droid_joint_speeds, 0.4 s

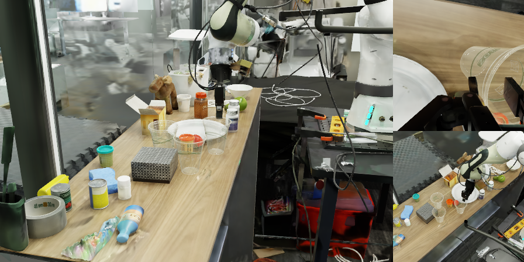R joints 12 21 -5 -133 44 144 -40, 489 125 114, -7 40 -91, -13 91 40, 28. Camera 275 1392 533, 21 -91 -35, -97 -23 0

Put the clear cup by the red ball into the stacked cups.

[-0.02, 0.02, 0.02, 0.00, 0.04, 0.00, -0.05, 0.92]
